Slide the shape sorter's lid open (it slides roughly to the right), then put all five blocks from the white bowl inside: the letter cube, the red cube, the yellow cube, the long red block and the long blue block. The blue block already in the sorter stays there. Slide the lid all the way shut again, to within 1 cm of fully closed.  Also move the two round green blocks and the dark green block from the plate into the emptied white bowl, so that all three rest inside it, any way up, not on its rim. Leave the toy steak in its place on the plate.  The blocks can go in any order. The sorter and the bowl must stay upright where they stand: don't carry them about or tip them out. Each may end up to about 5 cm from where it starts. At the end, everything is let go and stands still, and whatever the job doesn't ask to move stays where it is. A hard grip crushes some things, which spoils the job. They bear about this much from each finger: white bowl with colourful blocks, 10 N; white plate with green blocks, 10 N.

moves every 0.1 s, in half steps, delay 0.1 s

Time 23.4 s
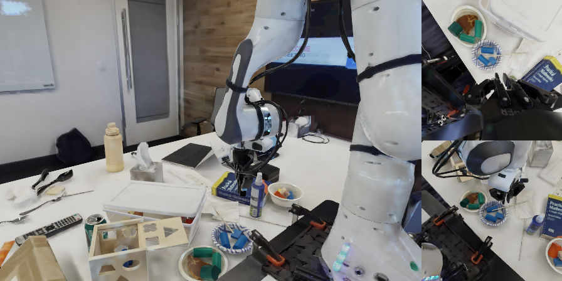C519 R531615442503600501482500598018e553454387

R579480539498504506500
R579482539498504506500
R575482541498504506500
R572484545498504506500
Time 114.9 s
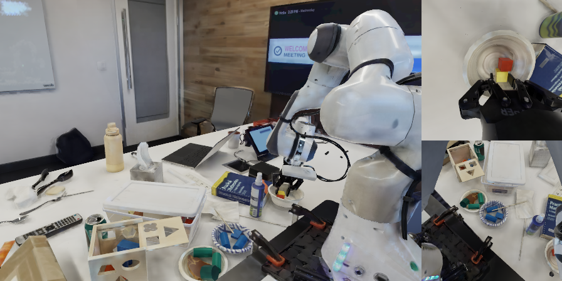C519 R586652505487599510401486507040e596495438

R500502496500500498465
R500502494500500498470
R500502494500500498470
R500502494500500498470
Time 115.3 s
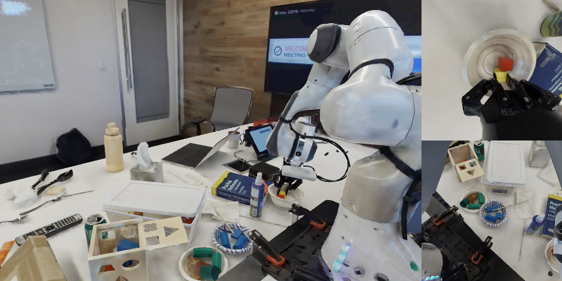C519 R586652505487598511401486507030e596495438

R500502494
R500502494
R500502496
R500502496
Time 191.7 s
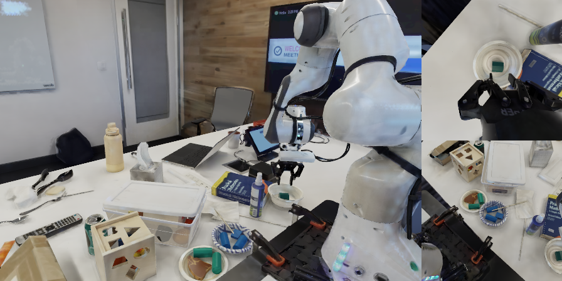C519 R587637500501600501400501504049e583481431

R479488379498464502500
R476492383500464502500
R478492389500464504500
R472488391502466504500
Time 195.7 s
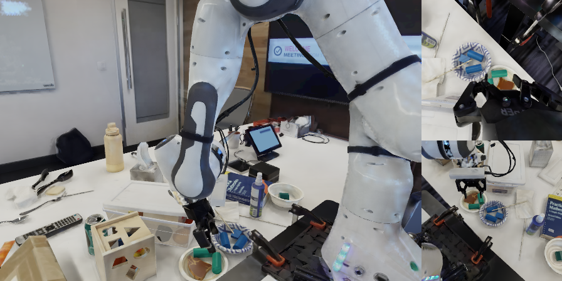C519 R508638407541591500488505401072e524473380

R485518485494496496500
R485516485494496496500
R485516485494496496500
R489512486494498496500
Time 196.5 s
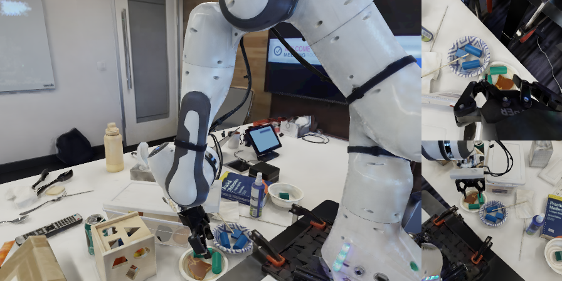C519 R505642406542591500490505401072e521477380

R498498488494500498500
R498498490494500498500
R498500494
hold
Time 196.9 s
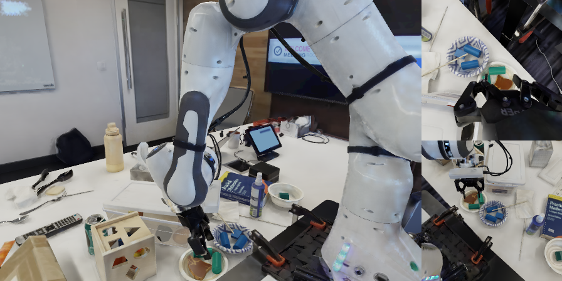C519 R505642405543590499491504401072e521477380

hold
hold
hold
hold
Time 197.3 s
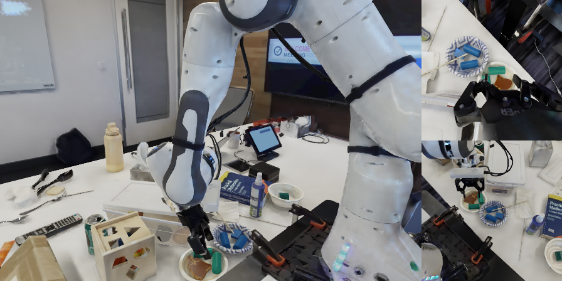C519 R505642405543590498490502401072e521477381

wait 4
R502506502500498500500
R504510502502496502500
R504514502
R504518504502494504500
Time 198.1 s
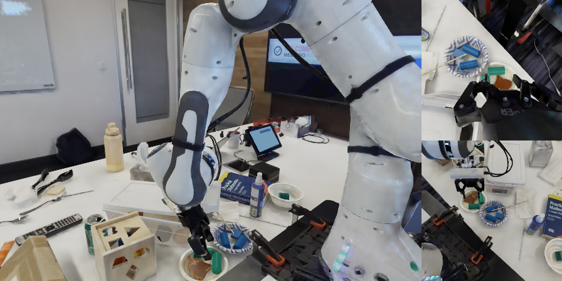C519 R506642404543590497491502400072e521478381

R504520506502494506500
R502522506504494506500
R504522506504494506500
R506522506504494506500
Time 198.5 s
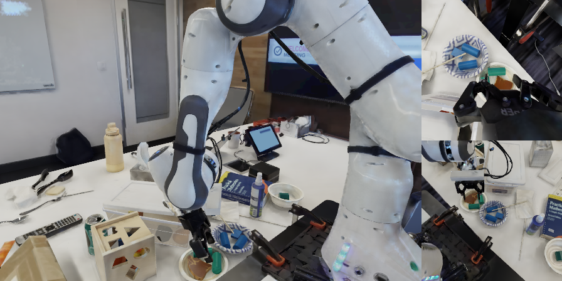C519 R506645404543590498492501400072e520479381

R506520508504492506500
R506518508504494506500
R508518508504494504500
R508516508504496504500
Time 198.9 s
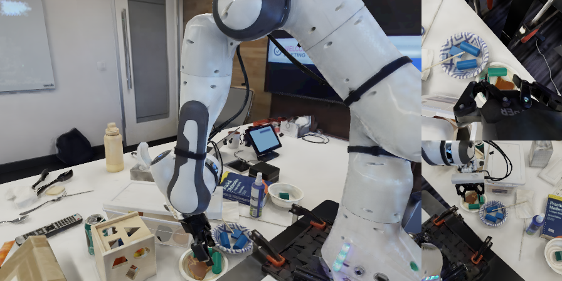C519 R507648404542591498493501400072e519481381

R508516508504496504500
R508518508504496504500
R508516508504496504500
R508518508504496504500
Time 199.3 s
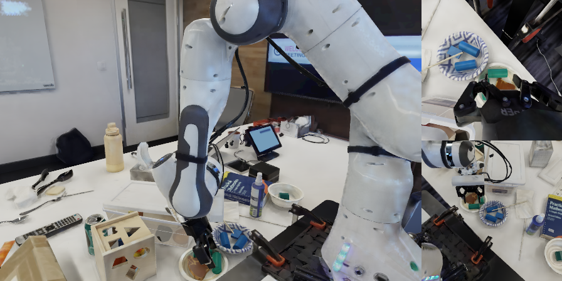C519 R508650404542591499493502400072e518483381

R508518510504496504500
R506518510504496504500
R506520510504496504500
R508522510504496504500
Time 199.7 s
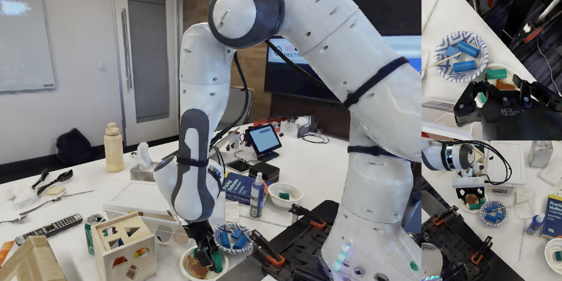C519 R509652404542591499494502400072e517484382

R506520510504496504500
R500500500500500500500
hold
hold
hold
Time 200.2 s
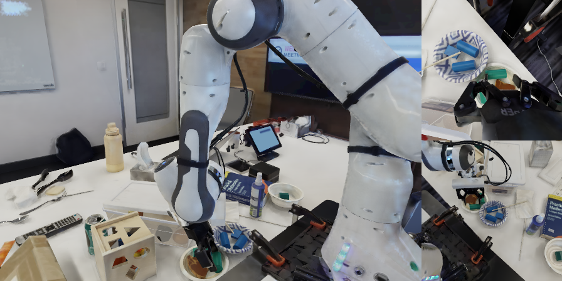C519 R509652404542591499494502400072e517485382

hold
hold
hold
hold
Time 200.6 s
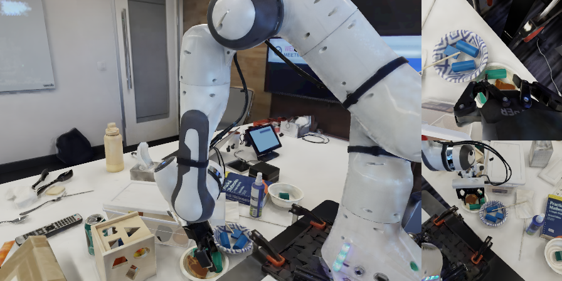C519 R509652404542591498493501400072e517485382

hold
hold
R502496506502500500500
R502494510504500502500
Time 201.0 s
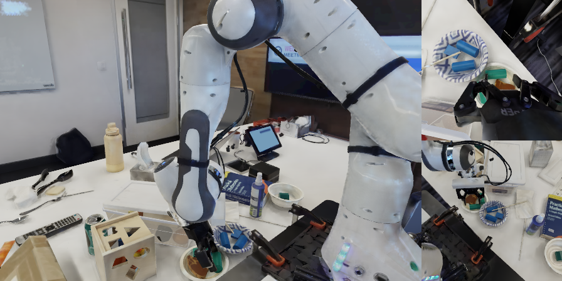C519 R509652404542591499494501400072e517485382

R503494516
R505494520
R505494522
R505494520
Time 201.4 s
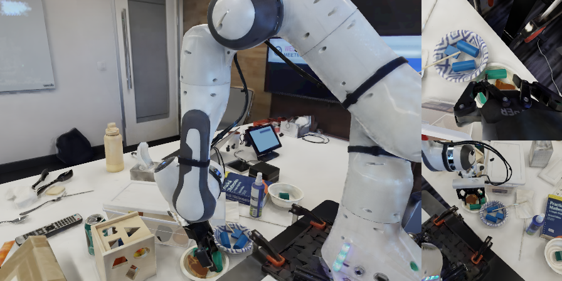C519 R509652404542591499494502400072e517485383

R503496516
R501496514
R500496512
R500496510
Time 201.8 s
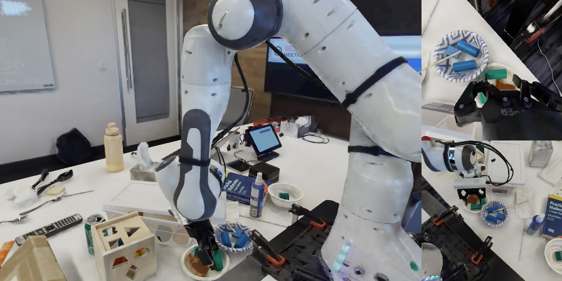C519 R510652405542591499493502400072e517485383

R500496508
R498496506
R498496502
R500496498
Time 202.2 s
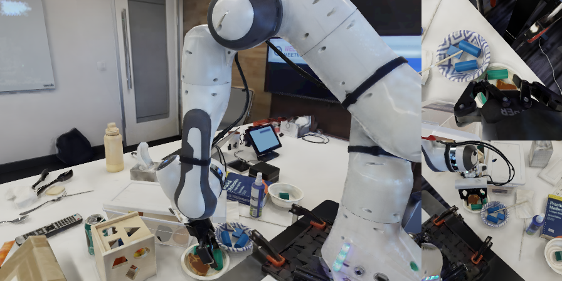C519 R510652407542591500493503400072e517485384

R500496494
R500496494
R500496496
R500496500
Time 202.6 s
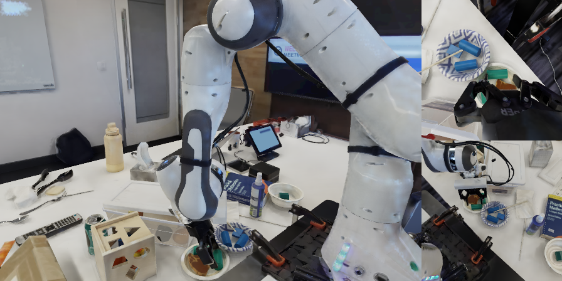C519 R510652407541591501494503400072e517485383

R500496500
hold
hold
hold
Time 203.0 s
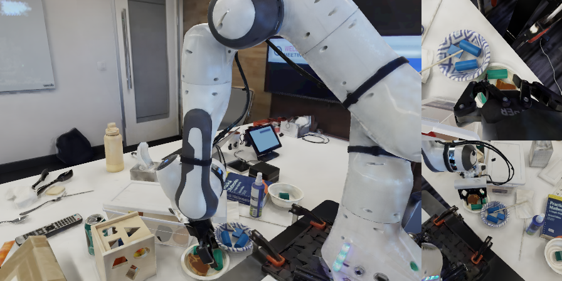C519 R510652407541591501494503400072e517484383

hold
hold
R500502500500500500516
R500502500500500500516
R500502500500500500514
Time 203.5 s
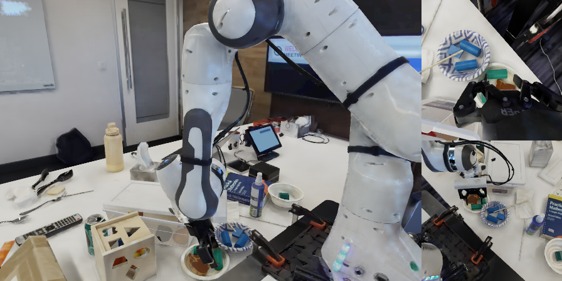C519 R510651407541591501494503400079e517484383

hold
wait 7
R504506500
R506512500
R506512500
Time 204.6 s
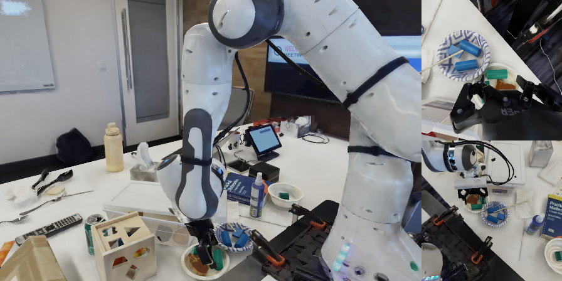C519 R510651407541591501494503400087e517484383

R506516502
R508520502
R506520504
R506516504
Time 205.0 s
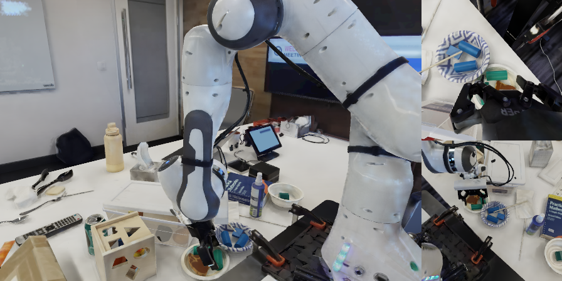C519 R511652406541591501494503400087e517485383

R502514504
R500510504
R500508504
R498508504
R500508504
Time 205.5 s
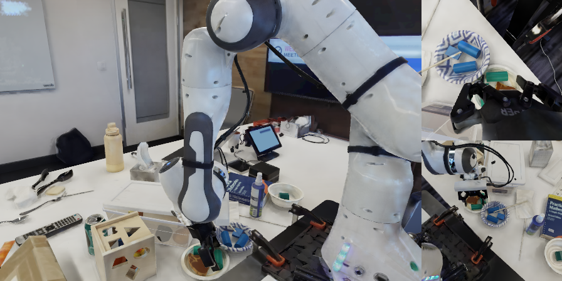C519 R511653407541591501495503400087e517485383

R500508502
R498506502
R498504502
R496502502
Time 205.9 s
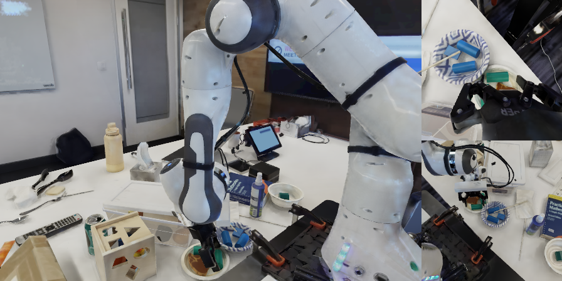C519 R512654407541591501494503400087e516486383

R496500502
hold
hold
hold
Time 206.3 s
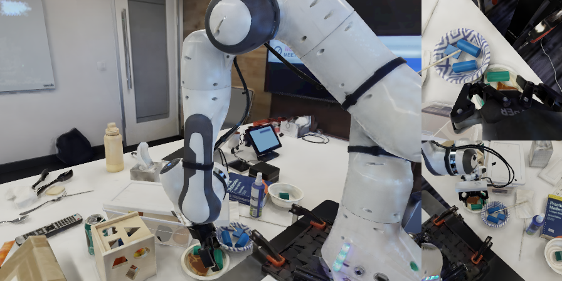C519 R511654407541591501494503400087e516486383

hold
hold
R500500498498500498460
R500500498498500498460
R500500496498500498460
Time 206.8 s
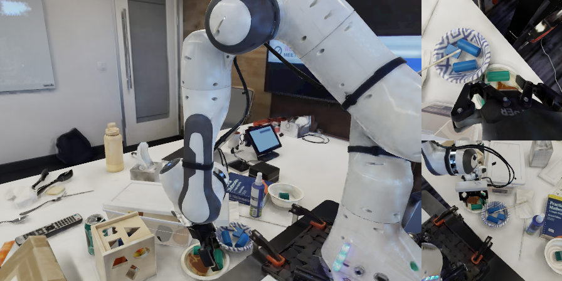C519 R511654407541591501495503400080e516486383

R502500496498500498460
R502498496500500498460
R502498496500502500460
R502498496500502500460
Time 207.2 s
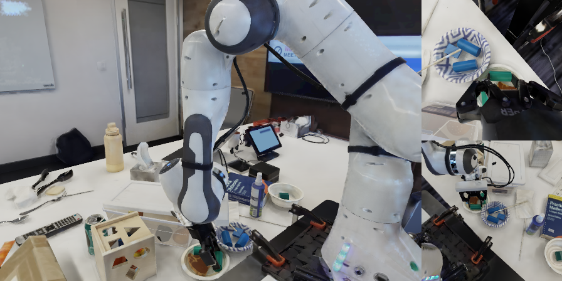C519 R511654407541591501495503400060e516487383

R502498498500502500460
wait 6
R504492496498500498490
R506486494
R506450494
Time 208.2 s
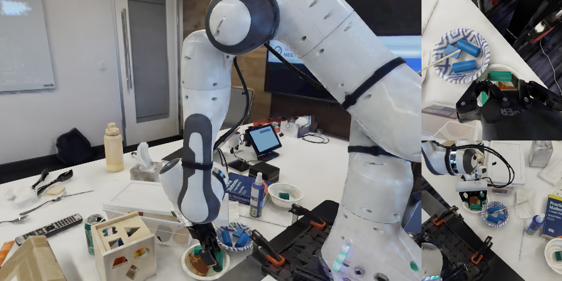C519 R512654407542591500494503400060e517486384

R504414496
R512384502
R522366511502500504490
R547384528508510512490
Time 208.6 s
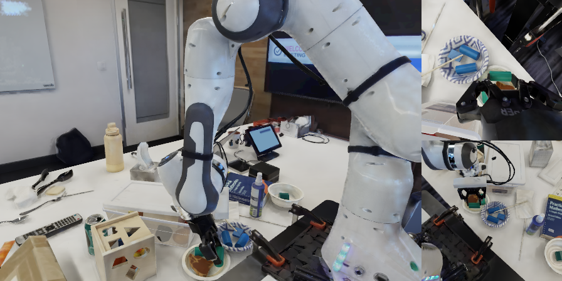C519 R512647406543590498493502400060e520480383

R566412543513520519490
R582442551515528521490
R586462555517530523490
R584474555515532523490
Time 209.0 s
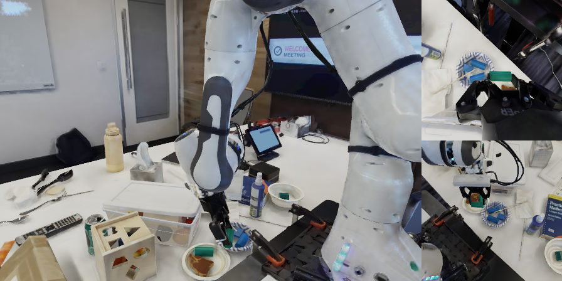C519 R519635411538592498483505402060e529469383

R578476557515532525490
R572476557515532525490
R570474559515532525490
R570472557513534525490
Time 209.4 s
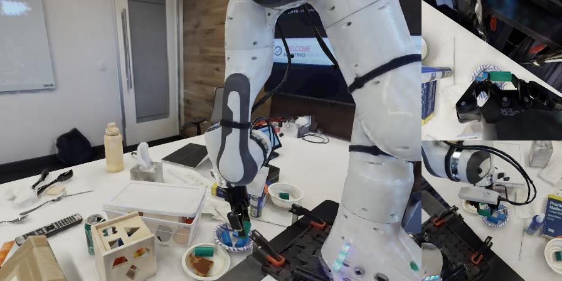C519 R534634420529596498464509407060e536466389

R568472557511534524490
R568472561511534526490
R568472561511532526490
R566472562509532526490
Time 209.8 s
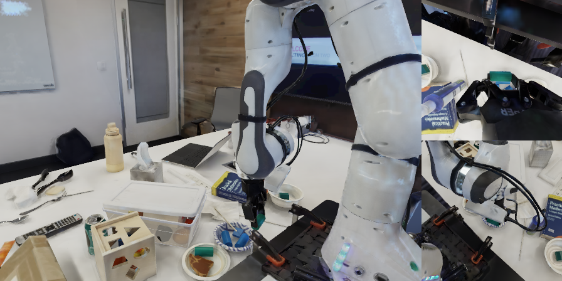C519 R546632429520598497445509417060e545464398

R564472562509532524490
R562472566509532522490
R559474570509532522490
R559474572509532516490
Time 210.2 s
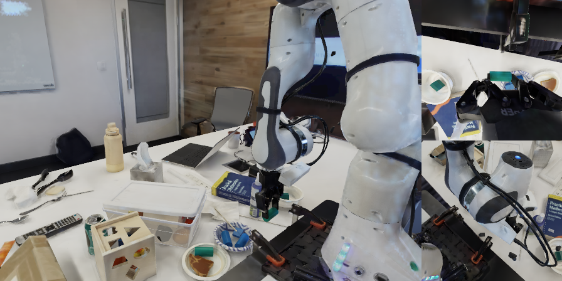C519 R557631437509599496429504430060e559462408

R557476576508532512490
R555478582508534506490
R553482584506534502490
R551486586504536498490
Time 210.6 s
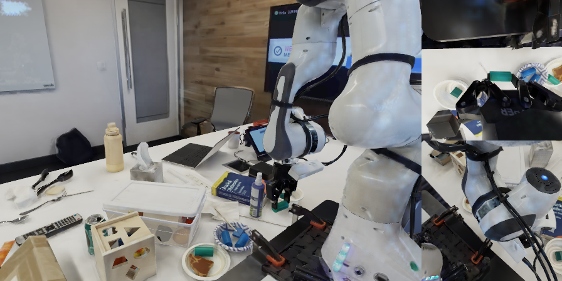C519 R568629447503600498416502445060e572461412

R547488588504536496490
R545490592502536496490
R547494594502534496490
R548500598502534496490
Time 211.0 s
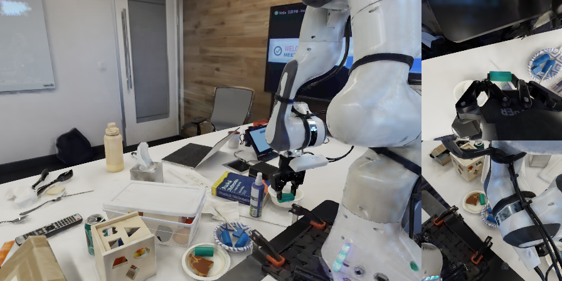C519 R575627458504600498408503462060e576462413

R550506600502534494490
R544512596502532494490
R535514589502528494490
R527514577502524494490
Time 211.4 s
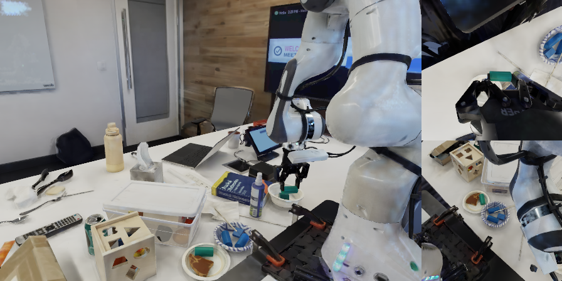C519 R582626471505600498402504479060e578464416

R520514557502516496490
R516512549502512496490
R512510542502510496490
R512508542502510496490
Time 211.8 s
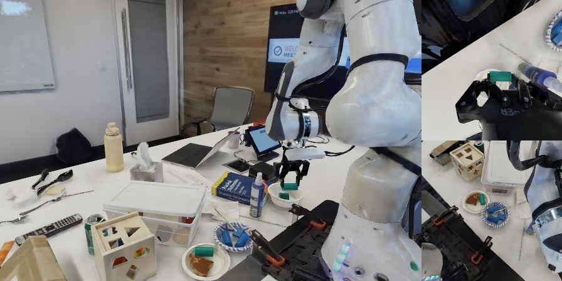C519 R584627478506600497401505488060e578466419

R513508538502510496490
R513508536500508496490
R511508534500508496490
R511506534500506496490
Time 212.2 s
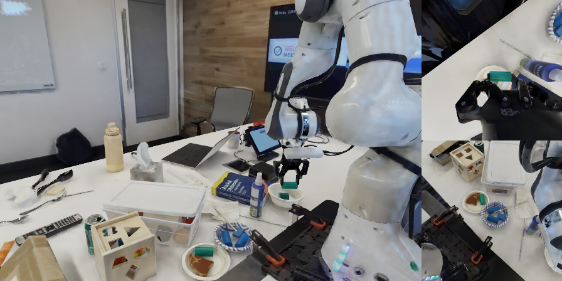C519 R585627482506600497400506493060e577468420

R511506534502506496490
R509506526502504496490
R509506520
R507506514
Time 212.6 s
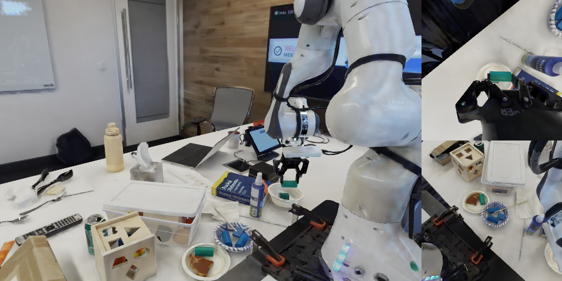C519 R586627484506600497400506496060e577469421

R506506512
R506504512
R506504512
R506504512
R502502508
